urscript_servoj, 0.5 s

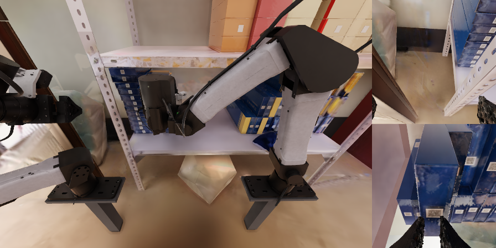R joints 82 104 61 43 63 91, 209 118 252, 95 32 0, 0 0 -100, 17. L joints -50 8 54 -89 -40 -34, 107 356 236, 85 0 -52, 2 -100 3, 94. Camera -236 -4 426, 82 -1 -57, -1 -100 0
servoj([1.4387, 1.8214, 1.0567, 0.7519, 1.1037, 1.5870]) # right
rq_move(208) # right
servoj([-0.8774, 0.1365, 0.9353, -1.5613, -0.7040, -0.6012]) # left
rq_move(0) # left

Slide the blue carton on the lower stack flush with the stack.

servoj([1.3168, 1.8633, 1.0988, 0.7461, 0.9646, 1.5777]) # right
rq_move(210) # right
